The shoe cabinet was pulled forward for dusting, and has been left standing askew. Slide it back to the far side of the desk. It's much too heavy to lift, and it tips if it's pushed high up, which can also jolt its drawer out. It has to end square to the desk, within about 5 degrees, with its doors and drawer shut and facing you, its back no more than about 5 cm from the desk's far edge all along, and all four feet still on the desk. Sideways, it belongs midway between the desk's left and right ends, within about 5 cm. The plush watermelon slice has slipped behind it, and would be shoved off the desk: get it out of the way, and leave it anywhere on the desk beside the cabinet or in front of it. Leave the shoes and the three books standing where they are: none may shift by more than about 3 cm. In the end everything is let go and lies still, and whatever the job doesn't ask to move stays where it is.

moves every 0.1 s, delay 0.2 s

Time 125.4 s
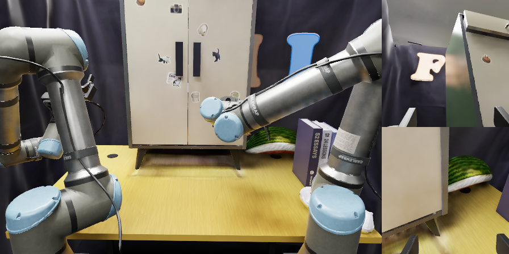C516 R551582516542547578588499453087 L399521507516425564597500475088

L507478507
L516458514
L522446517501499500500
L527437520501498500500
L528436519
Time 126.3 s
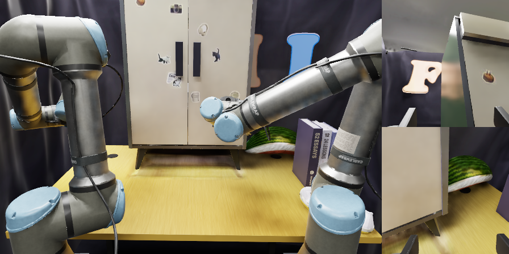C516 R551582516542547578588499453087 L413486519514425565598500479088

L527434515498496500500
L527434514498497500500
L528434512497497501500
L528434510497497501500
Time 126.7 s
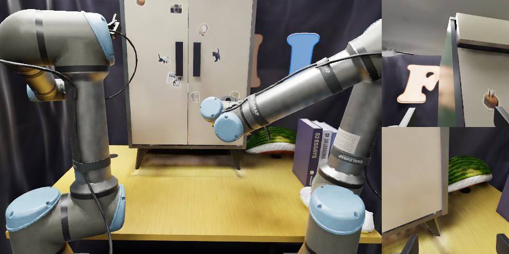C516 R551582516542547578588499453087 L423462525511426567599500483088

L529434507497496501500
L530433505497496500500
L532434502495496500500
L533435501495496500500
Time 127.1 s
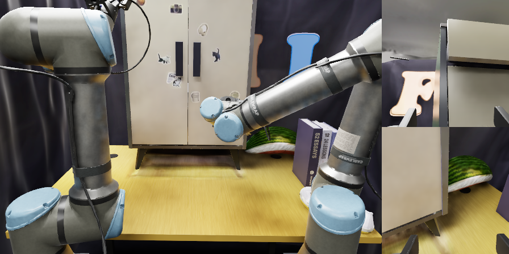C516 R551582516542547578588499453087 L432441528509429570599500487088

L535437500493496501500
L536438501493495501500
L537442512490494501500
L536444521488494501500
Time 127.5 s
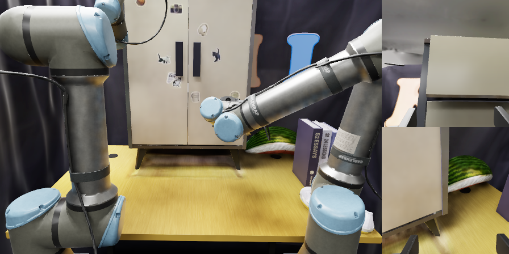C516 R551582516542547578588499453087 L445414528506435576600500493088

L525459530489495500500
L514472532491496500500
L504490529495498500500
L502497523
